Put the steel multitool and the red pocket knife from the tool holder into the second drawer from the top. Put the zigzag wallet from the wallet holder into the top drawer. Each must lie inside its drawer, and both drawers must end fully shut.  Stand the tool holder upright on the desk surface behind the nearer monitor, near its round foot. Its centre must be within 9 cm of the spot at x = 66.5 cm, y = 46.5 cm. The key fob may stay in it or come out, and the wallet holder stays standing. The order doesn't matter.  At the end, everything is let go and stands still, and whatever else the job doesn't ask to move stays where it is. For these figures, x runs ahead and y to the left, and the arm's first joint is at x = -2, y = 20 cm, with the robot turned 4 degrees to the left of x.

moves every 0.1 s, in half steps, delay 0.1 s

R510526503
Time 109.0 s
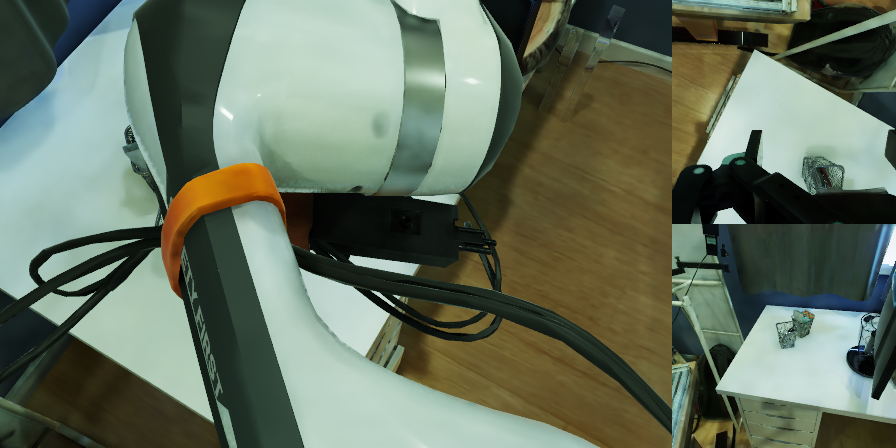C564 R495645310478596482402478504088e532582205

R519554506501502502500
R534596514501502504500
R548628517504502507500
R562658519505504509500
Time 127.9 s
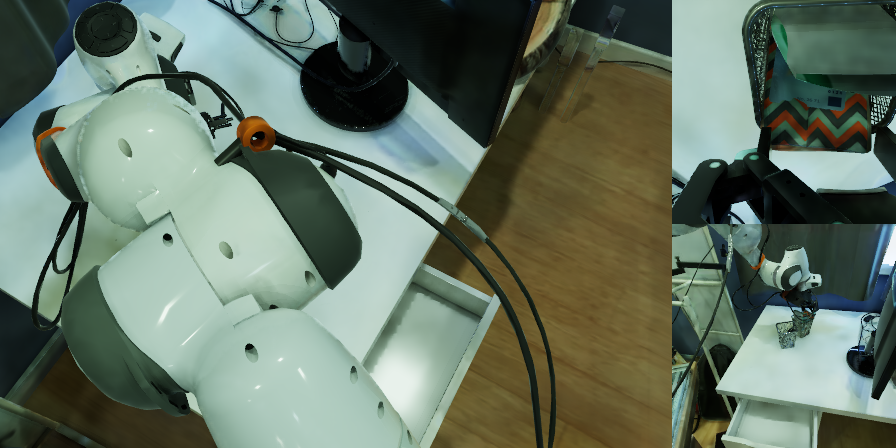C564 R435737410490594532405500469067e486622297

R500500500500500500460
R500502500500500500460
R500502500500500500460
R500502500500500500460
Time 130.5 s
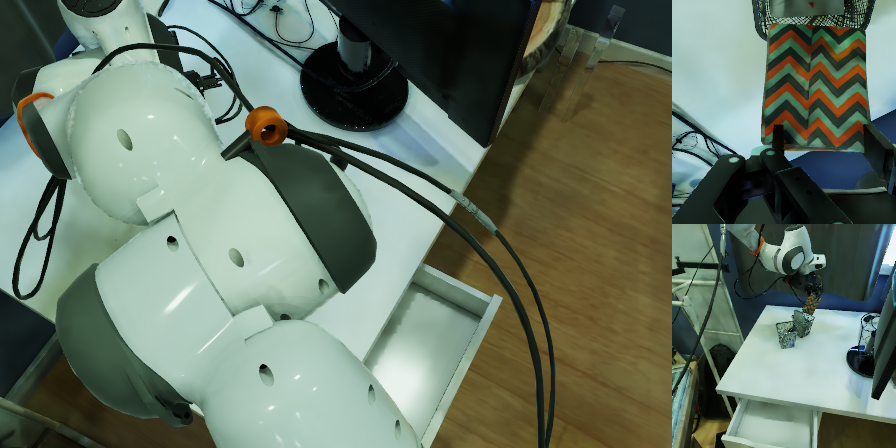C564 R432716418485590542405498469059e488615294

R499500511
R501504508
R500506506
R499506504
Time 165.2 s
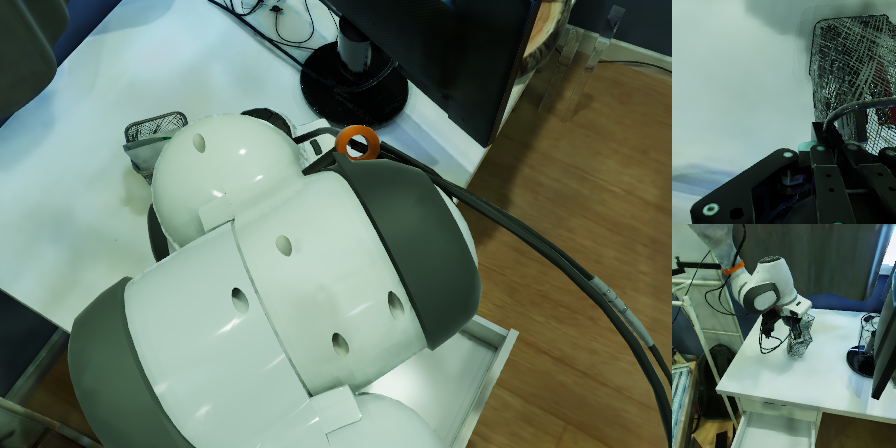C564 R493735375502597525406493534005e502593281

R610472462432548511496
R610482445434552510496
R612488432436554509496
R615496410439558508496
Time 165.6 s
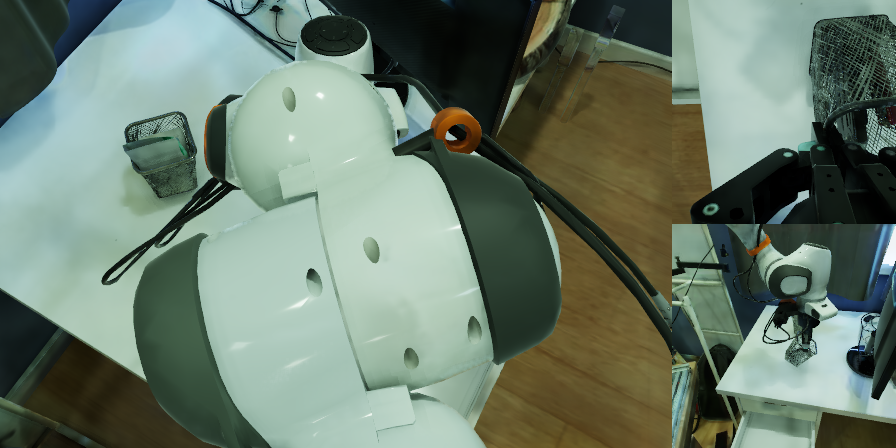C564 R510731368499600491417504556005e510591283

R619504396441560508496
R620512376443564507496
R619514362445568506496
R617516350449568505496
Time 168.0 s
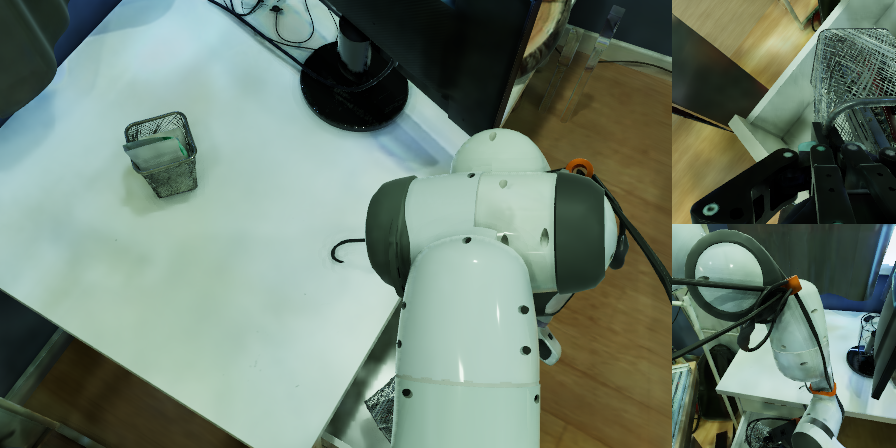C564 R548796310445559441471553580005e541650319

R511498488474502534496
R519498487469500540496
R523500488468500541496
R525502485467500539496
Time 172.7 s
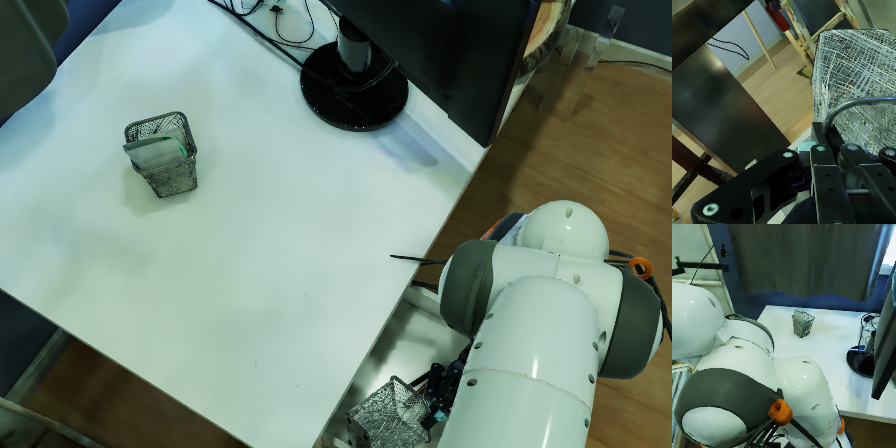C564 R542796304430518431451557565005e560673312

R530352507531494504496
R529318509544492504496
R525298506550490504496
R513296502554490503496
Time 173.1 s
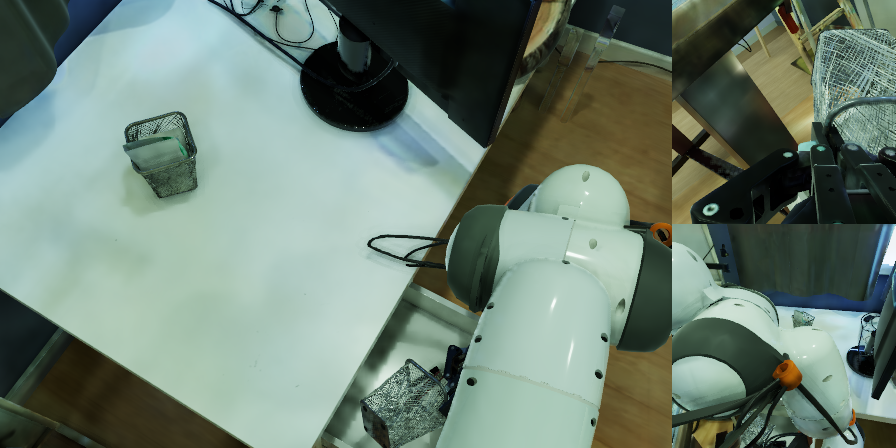C564 R549778309432528432447545572005e559654313

R504302499556488502496
R481324513561484500496
R466342531567480498496
R445374555570476493496
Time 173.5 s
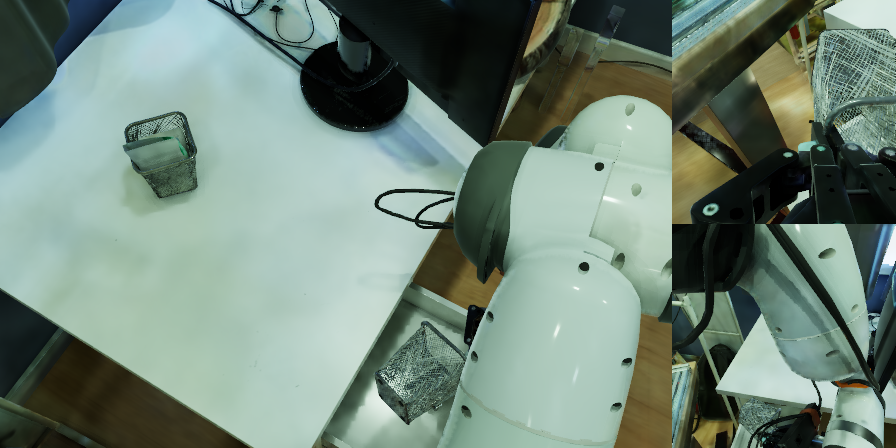C564 R551754316436546439443523578005e554623308

R428400573571472490496
R410428594570472489496
R400446608570470489496
R396458621572472488496
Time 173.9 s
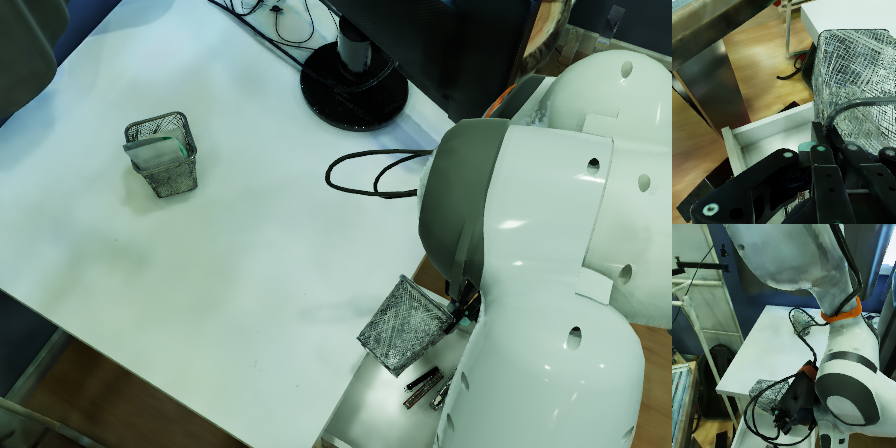C564 R541743332448569450431501573005e545603298

R398460628572472488496
R401460631575472489496
R404458632575472489496
R406458634574472487496
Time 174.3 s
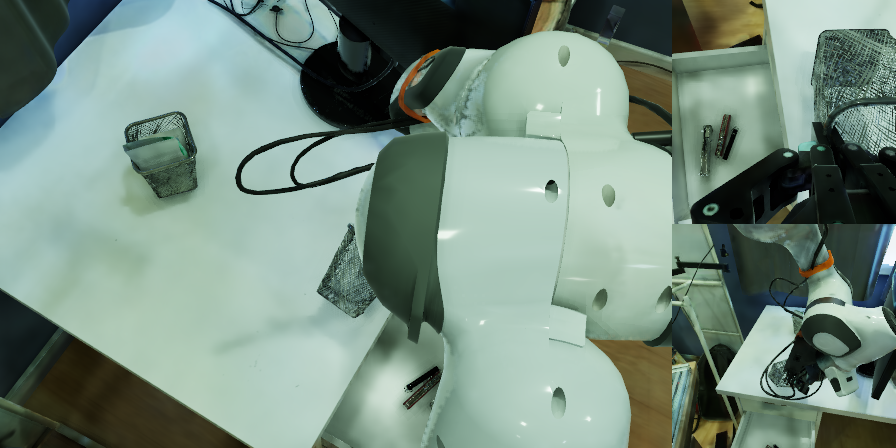C564 R526739355461587471420483558005e535596293

R408460633571474486496
R409462635572476482496
R410464637573476477496
R417470628569484472496
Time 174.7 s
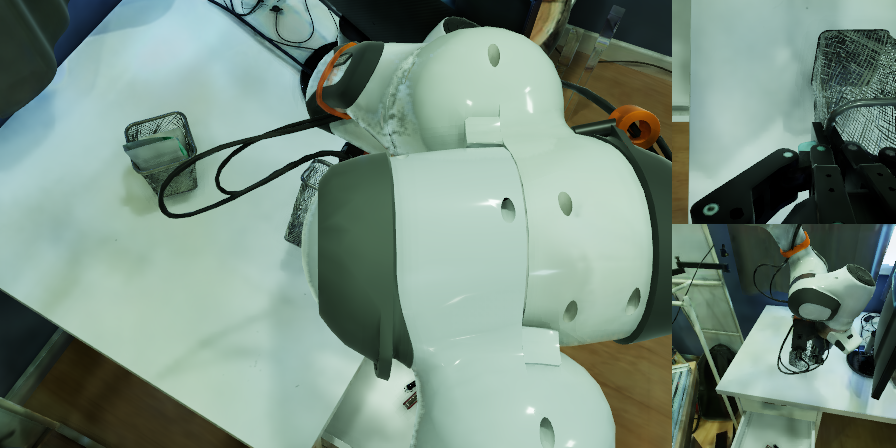C564 R512735378473596501411474538005e527594290

R423476620565490467496
R445492593553502463496
R465504571543514460496
R480516551534520463496
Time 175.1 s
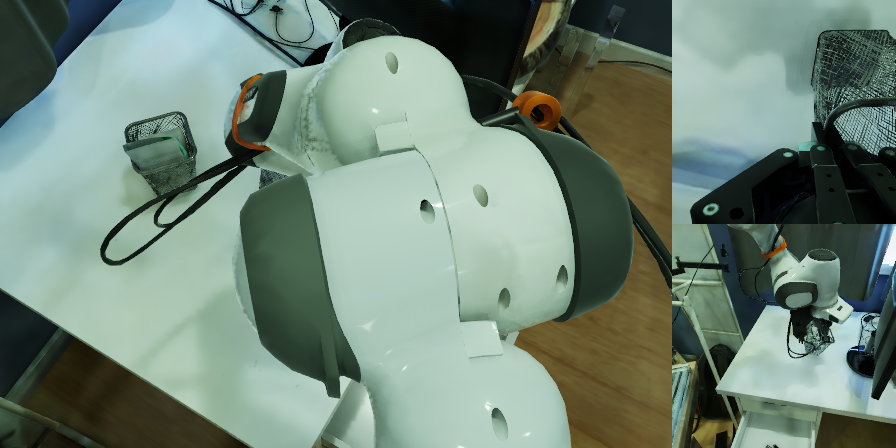C564 R501731393487595526406479528005e518595290

R487518543529522467496
R493524536523520473496
R499526534520518478496
R507530532514512487496
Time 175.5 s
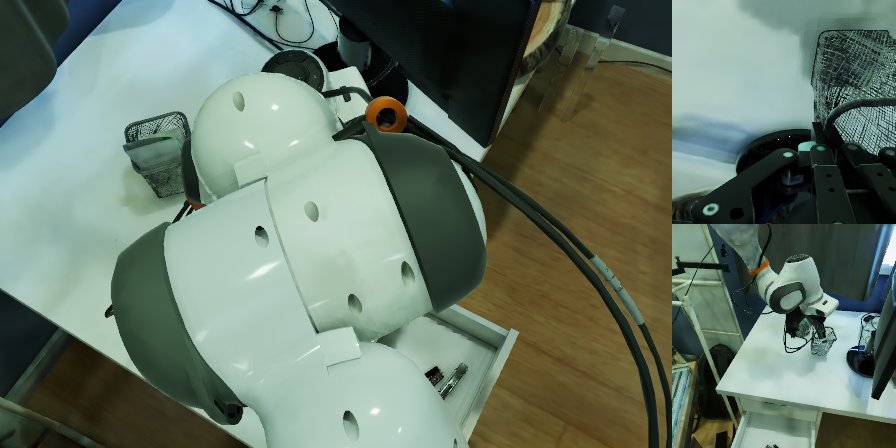C564 R497735397505592538407490535005e501601290

R509534526512508492496
R513536521507504496496
R515534518506504498496
R510522516504502499518
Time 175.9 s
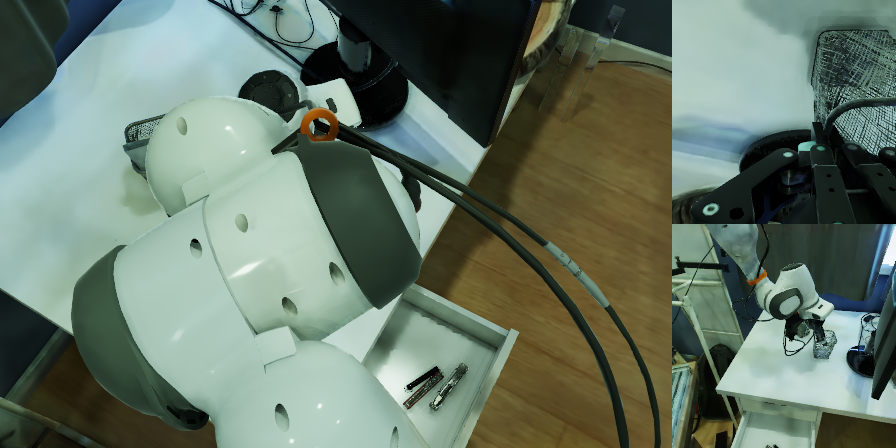C564 R497740399511590542408493538005e493606291

R506514513504502501518
R505512509503502501517
R504508507503502501508
R504506507
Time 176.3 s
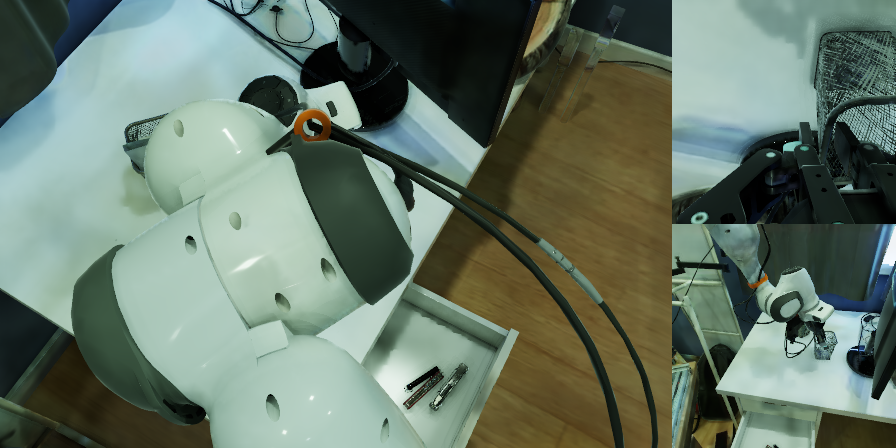C564 R498742400511590542408494538023e492608292

R504504507
R504504505
R501504504
hold
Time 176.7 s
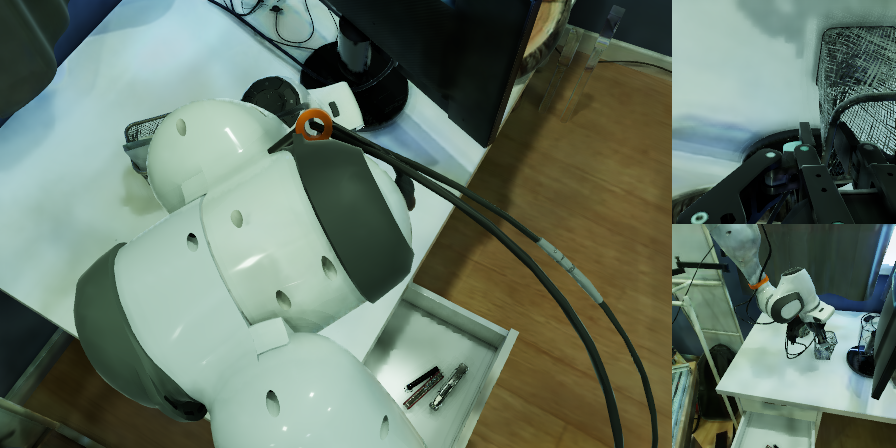C564 R499742400512589543408493539023e493609293

hold
hold
hold
hold
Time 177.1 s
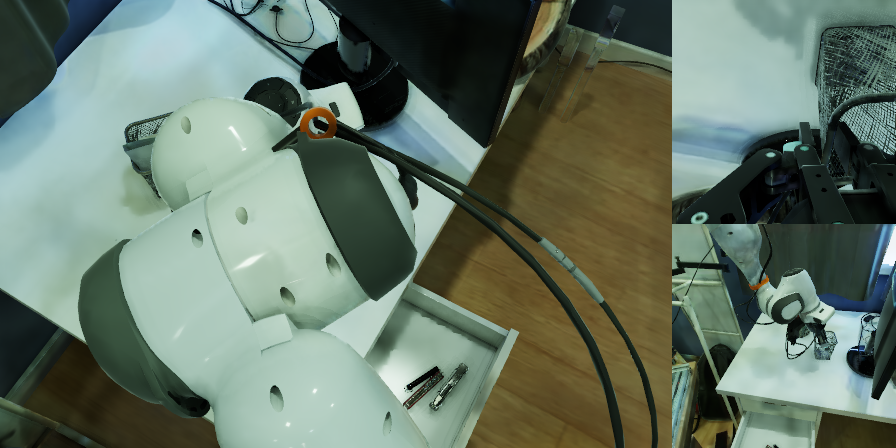C564 R498742401511589543408493538023e493609293

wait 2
R498470494
R498442488
R498422482498502501500
R501410472494502502500
R510418450484506510540
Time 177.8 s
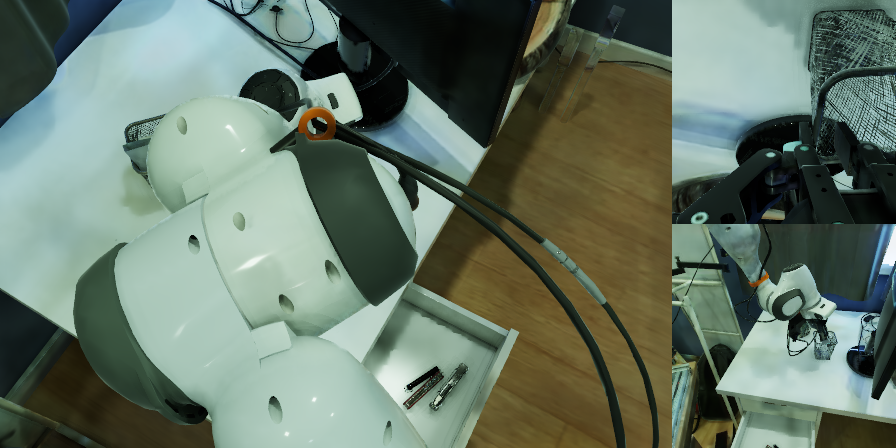C564 R498737403511588545408492538023e494607291

R521430433475510515540
R536446420465514522540
R545458415459516529540
R552468404450518540540
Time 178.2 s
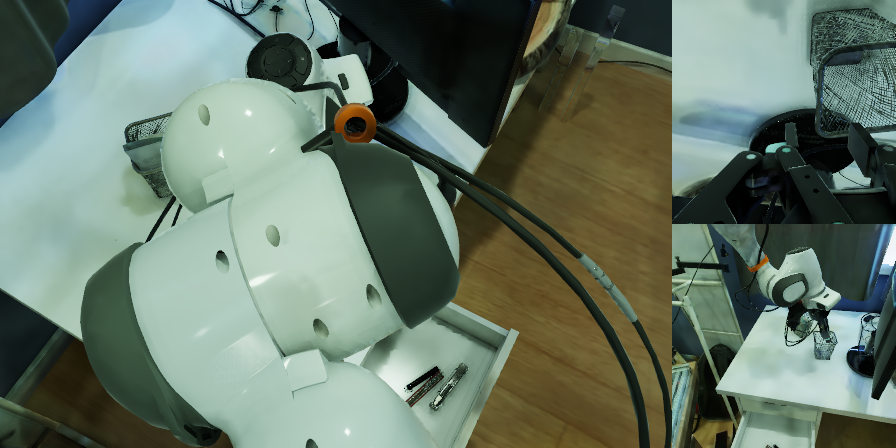C564 R502728397507594534412490546052e501598287

R551474398445518549537
R560486384443518556528
R564496379444520559519
R569524375456516557510
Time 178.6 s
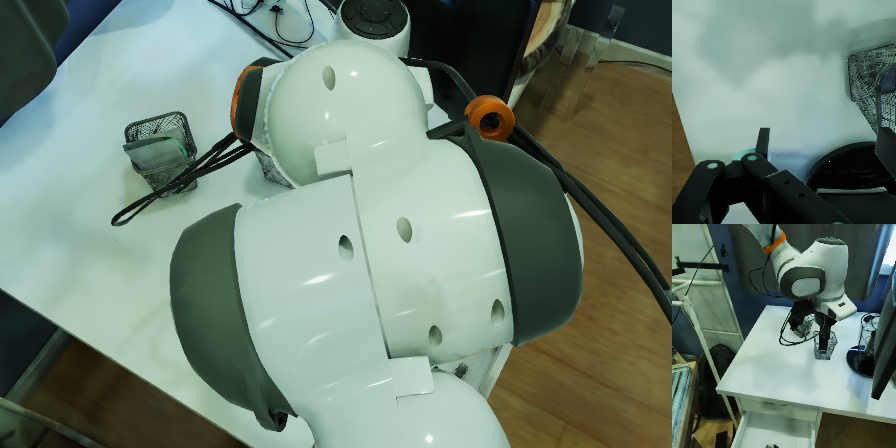C564 R515728383489599507422487561086e515593286

R571550374468512553500
R567576375481506544500
R565596376492502539500
R561610382502498531500
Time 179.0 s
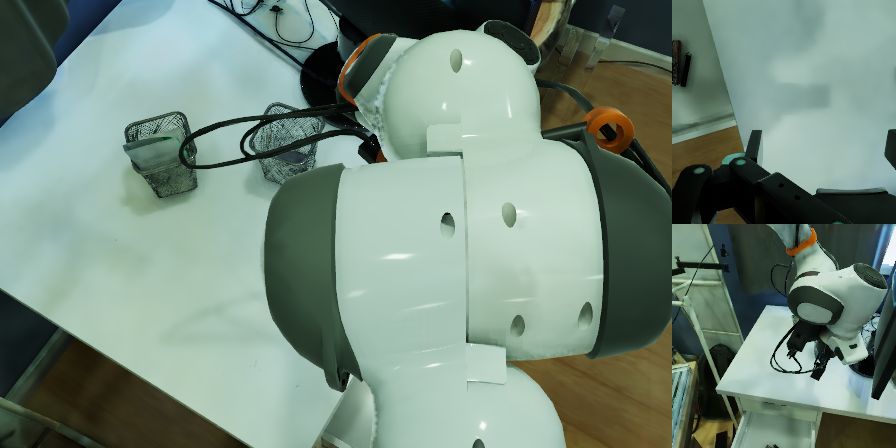C564 R530737366468595495430480569088e526593289

R559616389509496526500
R564620398516496522500
R568622403519496519500
R573624405520498516500
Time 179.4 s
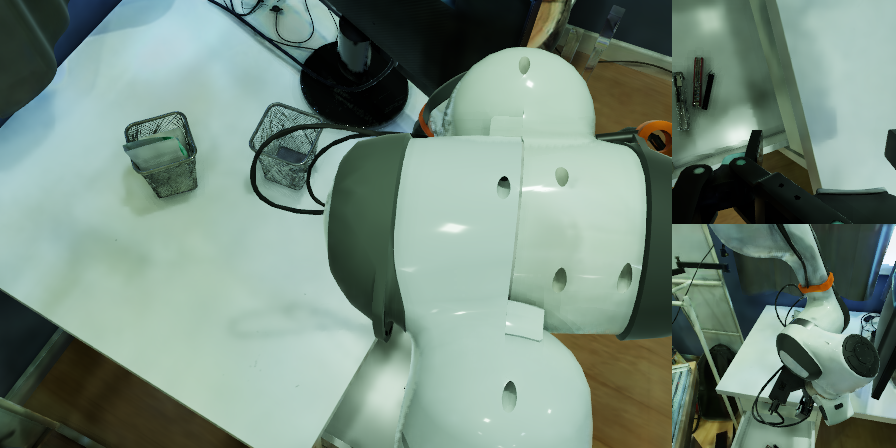C564 R542755350457590498433469567088e535599296

R576626408522498514500
R579626409522498514500
R579628411522498514500
R581628417524498513500
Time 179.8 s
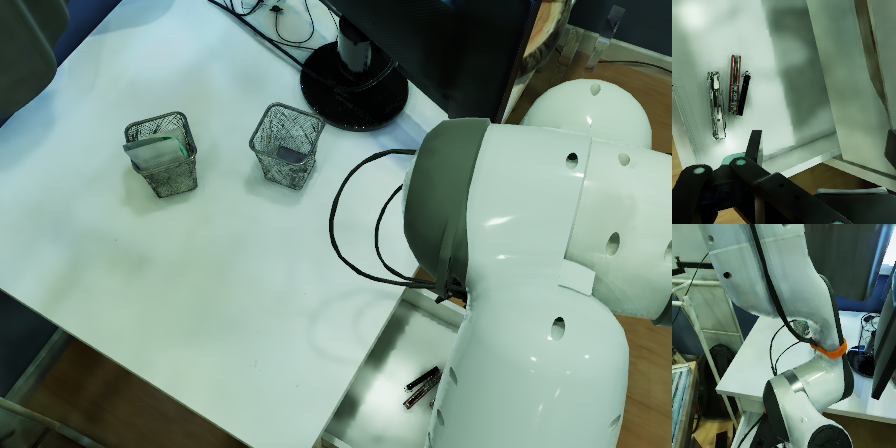C564 R555773333451587505435459564088e549611302

R580630424524498515500
R578628431525498517500
R577628435525498517500
R572620444524500515500
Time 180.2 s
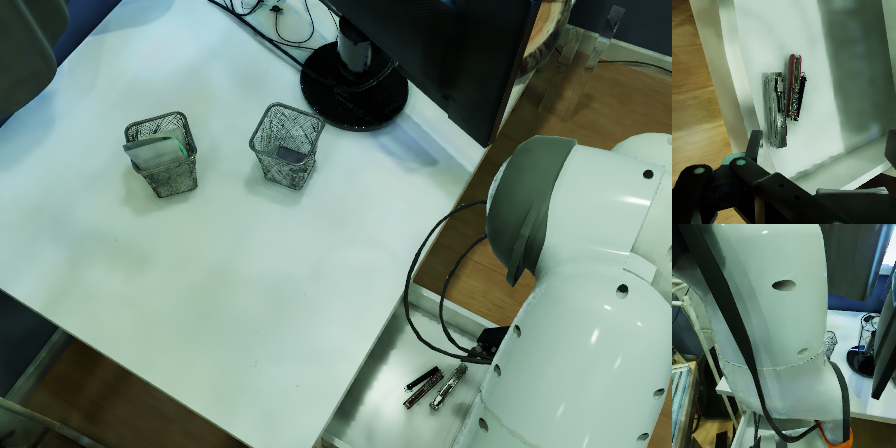C564 R568791319444582511437450560088e566626305

R567614449525500512500
R558612459530500513500
R552612465534498514500
R536610477541498514500
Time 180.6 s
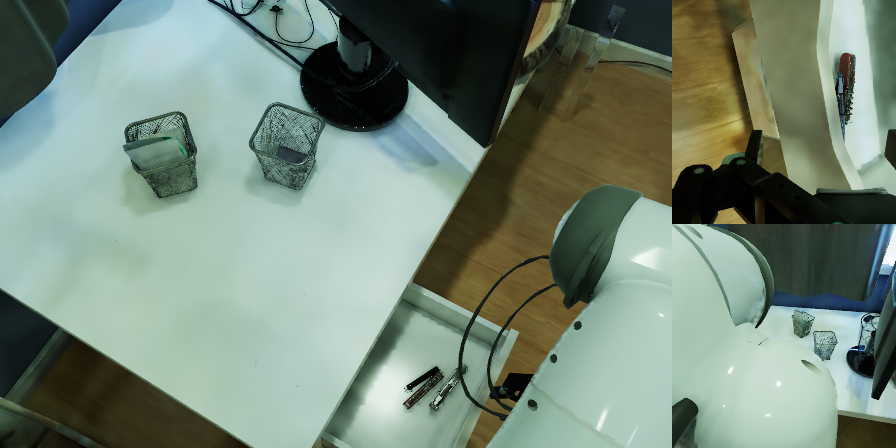C564 R576807309439576519441439554088e580644301

R525608487544498512500
R512590498542500511500
R505574509539500508500
R498558520534500505500
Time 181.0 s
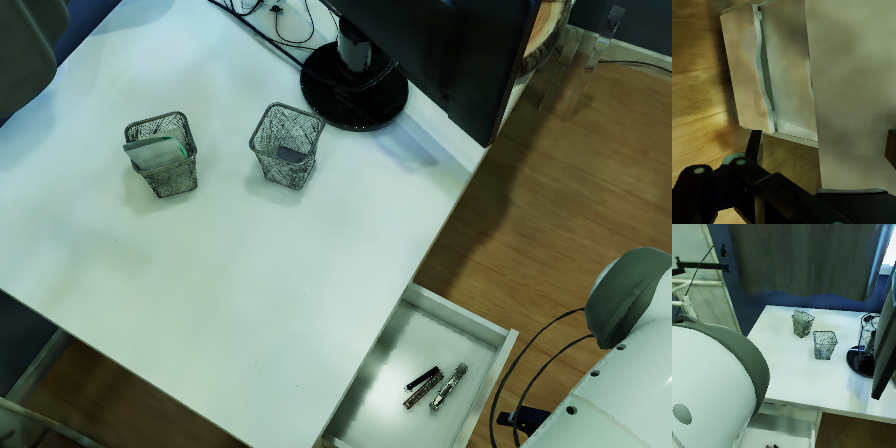C564 R579819305434569530445428543088e589659294

R494544525529500505500
R485530531522500503500
R477520531517500500500
R469510534515500499500e499514498
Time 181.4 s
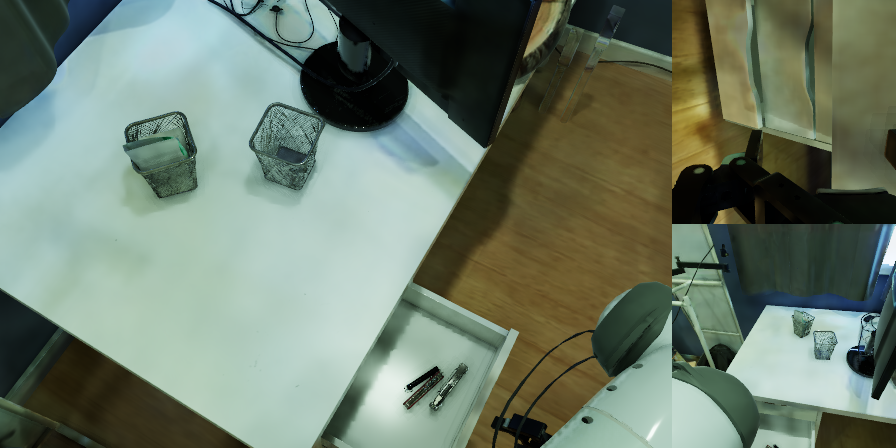C564 R576826307431562537448422535088e592669290

R466504535512502498500e497504503
R452502540509502497500
R442504541508502497500
R412502551506502498500
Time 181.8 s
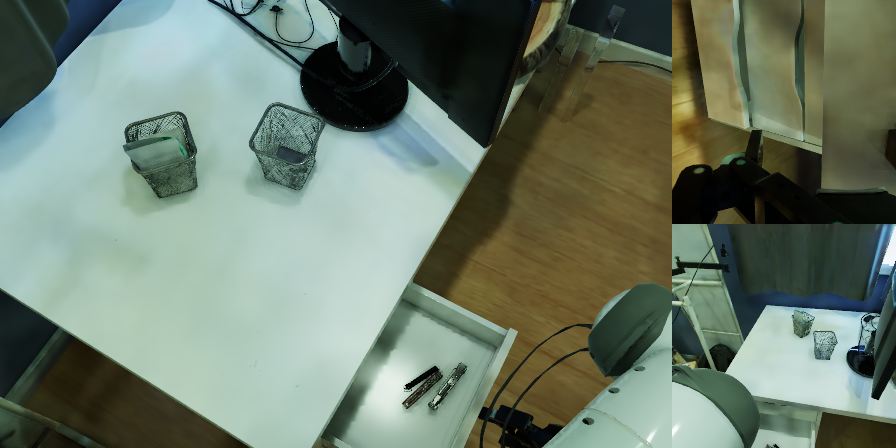C564 R571826312430560539449420532088e592670290

R384500563506500500500
R364500572
R353498576504496501500
R350498575
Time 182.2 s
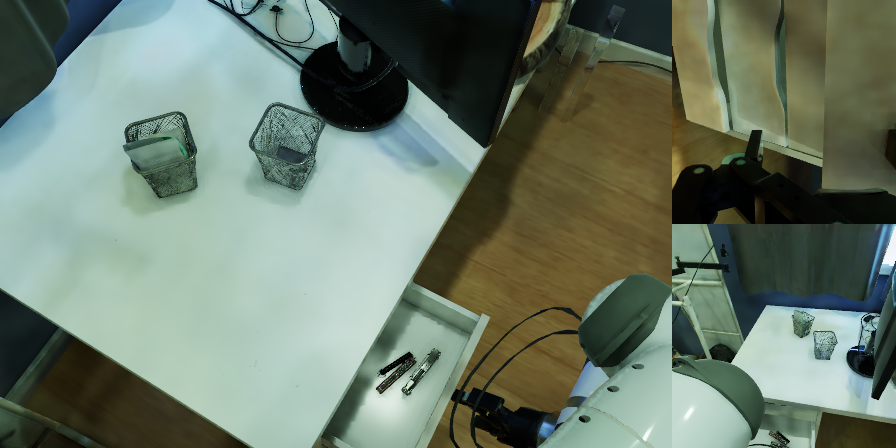C564 R556827322430558540450419531088e588671294

R355498571504496501500
R371498561
R385498552
R409500538504498499500
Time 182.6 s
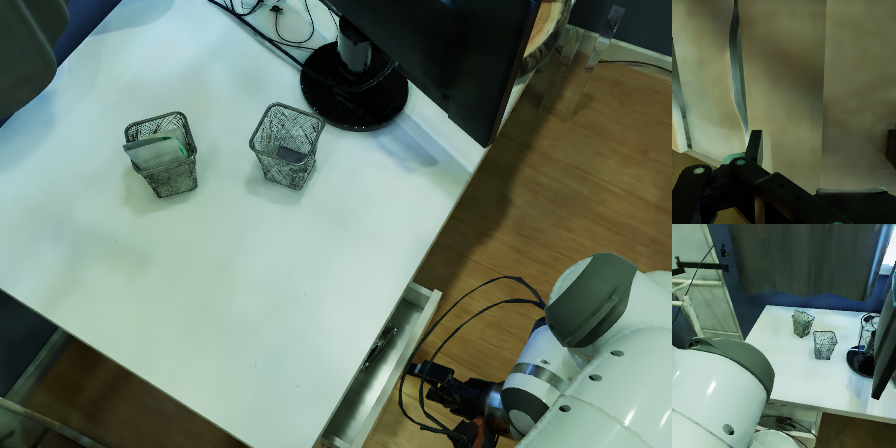C564 R539827332428557540451418529088e583672299

R429500527
R446502516
R458504512
R465506508
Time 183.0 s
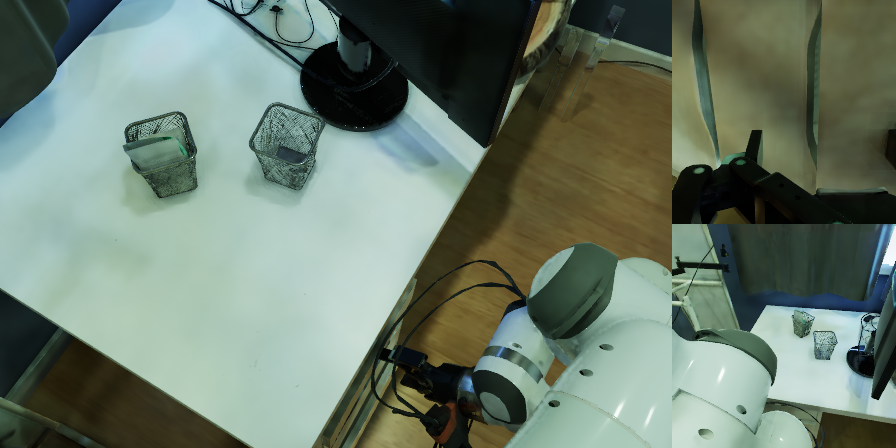C564 R529826337427556540452417529088e579672302

R467506507
R467506507e466502524
R467506507e464502525
R470506506
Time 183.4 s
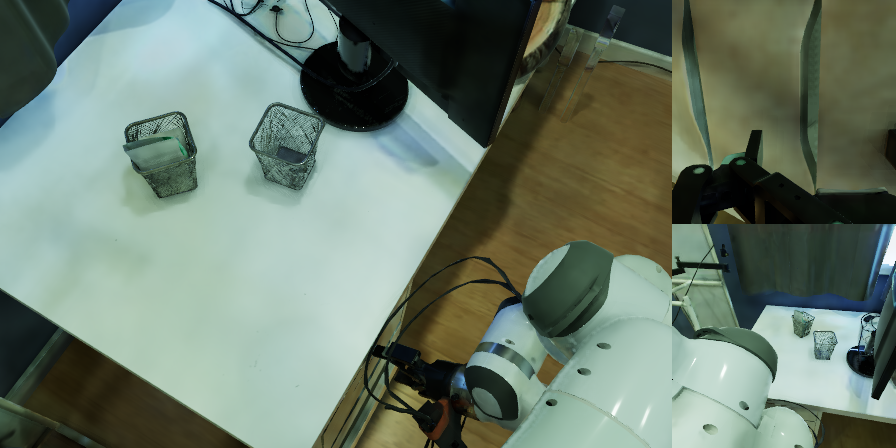C564 R527826339428556540452417529088e578673303

R473504503
R473502503
R473502503
R473502503
R473502503
R473502503
R473502503
R491494492
R509484482
R528476471
R546466461
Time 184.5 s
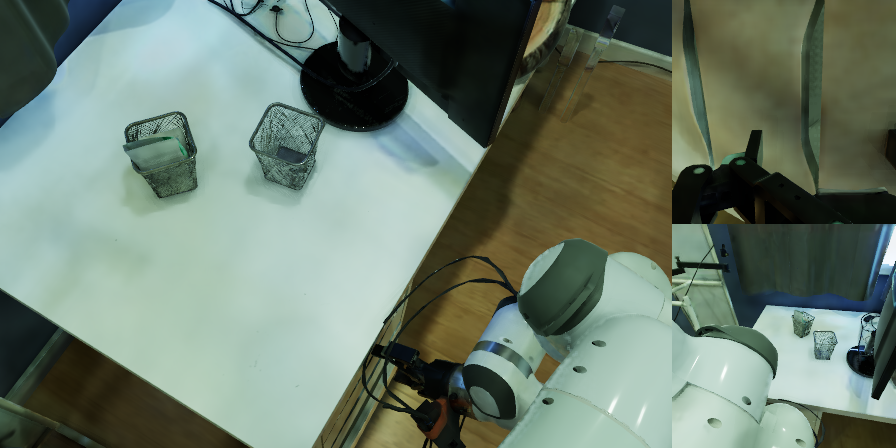C564 R527826338428557540452418529088e578672303

R556458455
R560450452
R548452456
R535454460
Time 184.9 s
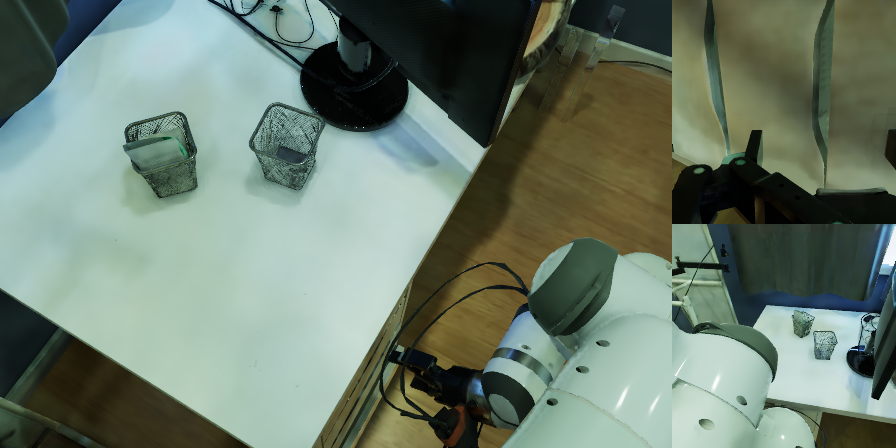C564 R536824334429557541451418530088e580669302

R516462467
R504470473
R497474478
R495478480
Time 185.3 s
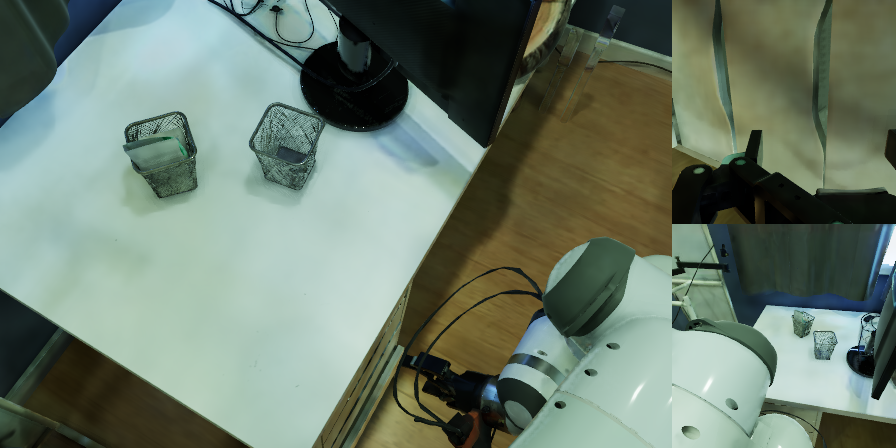C564 R539822333429557541451418530088e582667301

R496478482
R496478482
R499482485
R501486489
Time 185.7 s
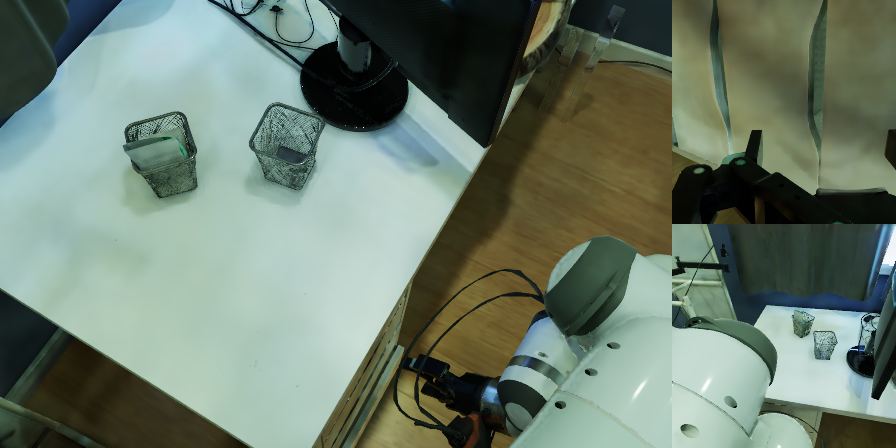C564 R538820331428556541451417529088e582666301

R501492496
hold
R497502503
R499506503
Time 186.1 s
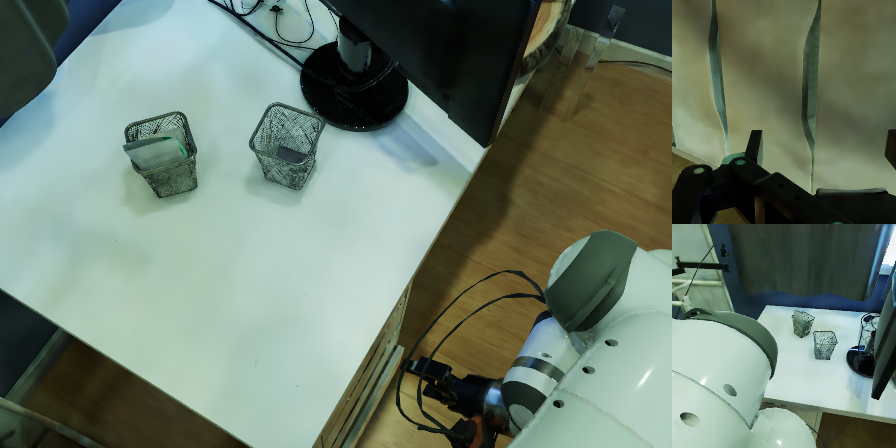C564 R538818330428557539450418527088e582663301

R501506502
R503506503
R503506503
R503506501
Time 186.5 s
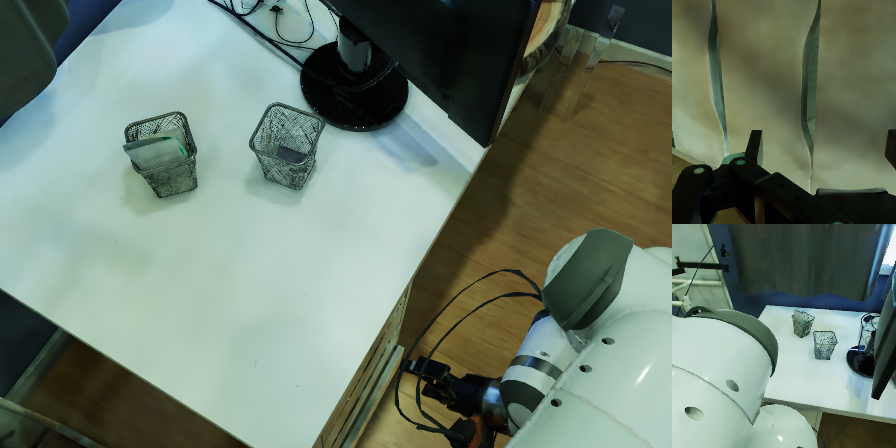C564 R538818330428557539450418527088e581663302

R501506502
R501506502
R500504500
R500504500
R500504500
R500504500
R501504502
R501504502
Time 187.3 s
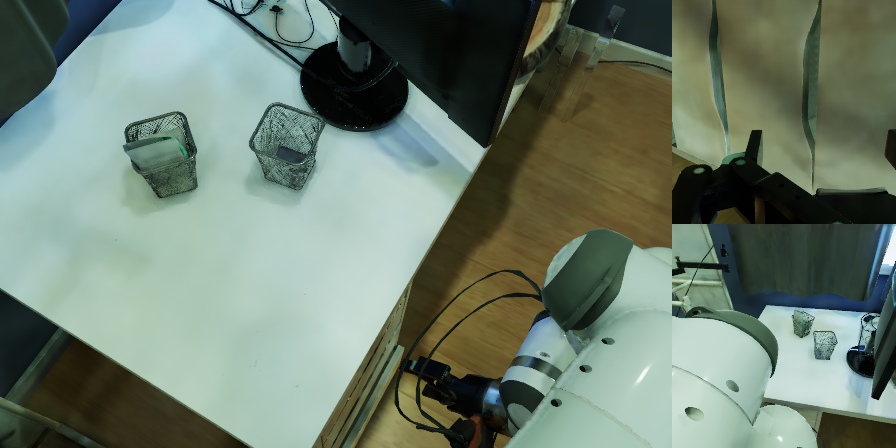C564 R538819330428557540450418528088e581663302

R501504504
R501502504
R501502504
hold
hold
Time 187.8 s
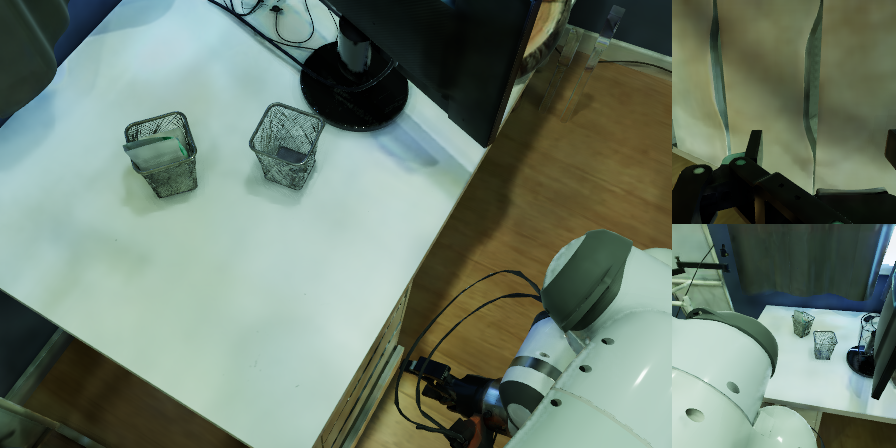C564 R538819330428557540450418528088e581664302

hold
hold
hold
hold
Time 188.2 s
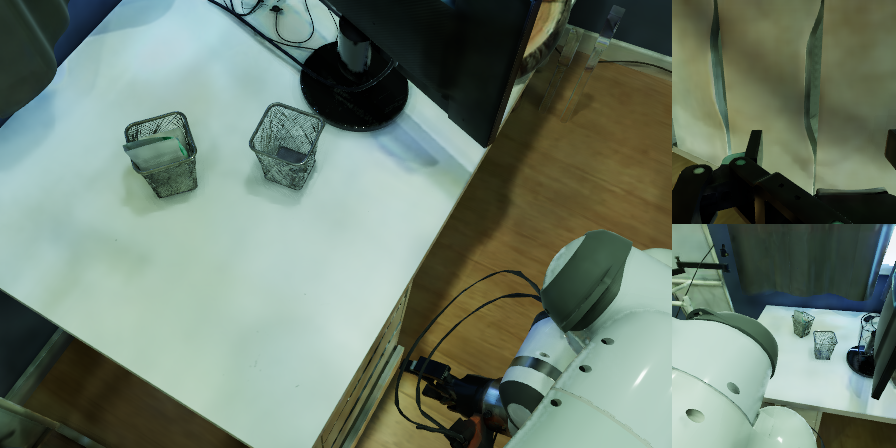C564 R538819330428557540450418528088e581664302

hold
hold
hold
hold
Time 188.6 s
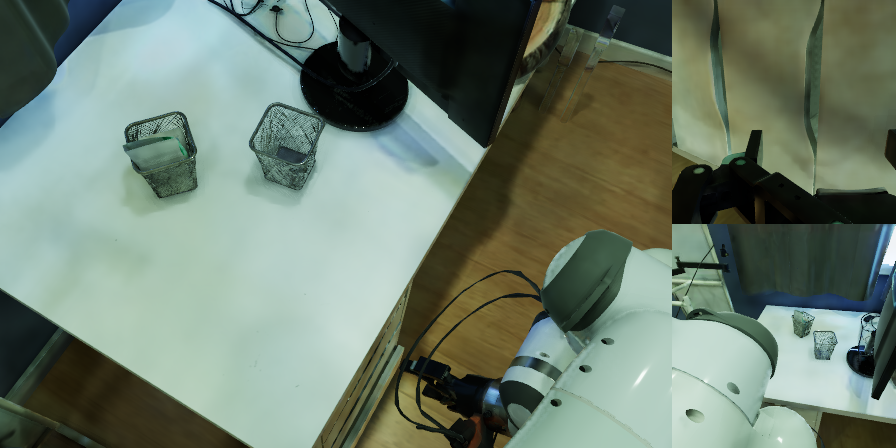C564 R538819330428557540450418528088e581664302

hold
hold
hold
hold
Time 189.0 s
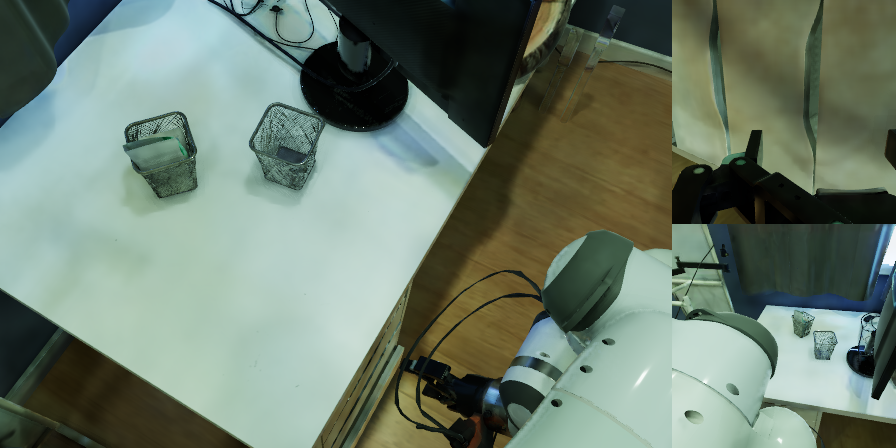C564 R538819331428557540451418528088e581664302

done
